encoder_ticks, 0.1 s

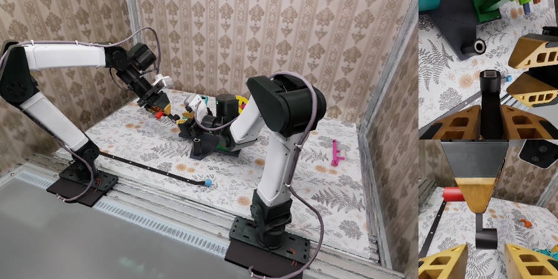R joints 45 88 30 51 -34 -21, 217 48 181, 18 98 -11, 95 -14 29, 32. L joints -27 68 58 -52 32 -20, 210 107 197, 14 -65 -75, -28 -75 60, 16. Camera -405 -304 598, 76 31 -58, 38 -92 0
2565,3053,2387,2631,1659,1805,32,1745,2818,2712,1454,2407,1820,16

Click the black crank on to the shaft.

2538,3027,2354,2621,1626,1801,32,1745,2818,2712,1454,2407,1820,0
